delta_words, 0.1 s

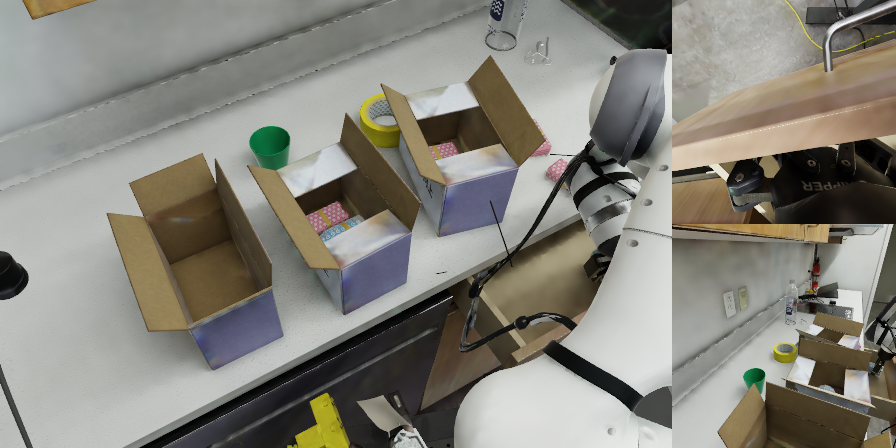R 507 1004 600, 3 98 18, -98 7 -19, 79. Camera 1060, -3 81 59, 100 4 0

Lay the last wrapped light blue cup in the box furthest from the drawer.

R right 1 up 1 away 4 tipaway 0 close 41
